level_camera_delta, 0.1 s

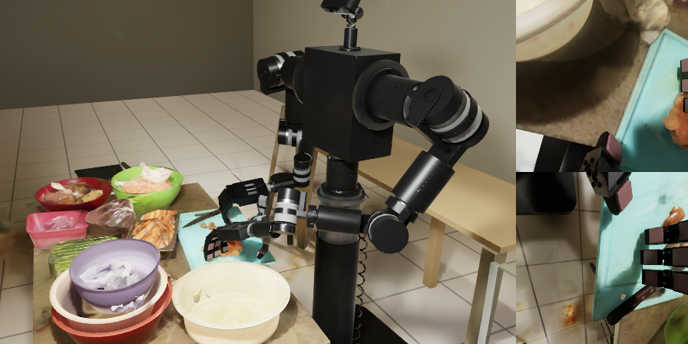R -69 899 1859, -31 64 -70, -83 17 52, 65, tips -27 91 160, -11 153 179, -22 181 159, -21 200 131. L -32 871 1509, 37 54 76, 83 -55 -1, 117, tips -34 -91 164, 58 -211 206, 52 -241 183, 48 -260 152. Base. Camera 926, 0 34 94, 100 0 0

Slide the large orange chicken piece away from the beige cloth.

R500500500500500500499t500500500i500500500m500500500r500500500 L499500512500501500501t500500500i500500500m501500500r500500500 B500500500
